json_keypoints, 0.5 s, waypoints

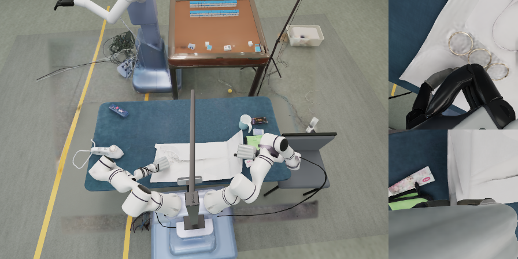R 273 -313 175, 10 4 -99, 16 99 5, 8, tips -14 99 110, -31 110 139, -28 70 86, -43 79 73, -62 80 69. L 271 196 5, -22 5 -97, 47 -87 -15, 0, tips 13 99 104, 41 102 135, 33 78 77, 44 84 63, 57 82 49. Camera -166 0 1375, 47 -3 -88, -7 -100 -1
{"right": {"points": [261.6, -317.9, 294.2, 271.0, -327.1, 174.1, 275.4, -299.2, 175.6], "thumb": [-13.5, 99.3, 110.3], "index": [-30.5, 109.9, 138.8], "middle": [-27.6, 70.0, 85.8], "ring": [-43.3, 79.1, 73.4], "little": [-61.9, 79.8, 68.8]}, "left": {"points": [297.3, 190.5, 121.6, 275.9, 187.2, 3.1, 266.5, 204.6, 6.0], "thumb": [13.0, 98.8, 104.2], "index": [41.1, 101.5, 134.9], "middle": [32.9, 78.5, 77.1], "ring": [43.9, 84.5, 63.2], "little": [56.7, 81.9, 49.1]}}

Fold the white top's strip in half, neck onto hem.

{"right": {"points": [262.9, -319.5, 290.2, 273.4, -324.6, 170.4, 276.5, -304.9, 171.5], "thumb": [-13.7, 99.2, 110.7], "index": [-30.5, 110.1, 138.9]}, "left": {"points": [298.0, 185.6, 123.7, 277.0, 181.3, 5.2, 267.5, 198.7, 7.9], "thumb": [13.3, 98.7, 104.8], "index": [40.9, 100.7, 134.3], "little": [56.7, 81.9, 49.0]}}
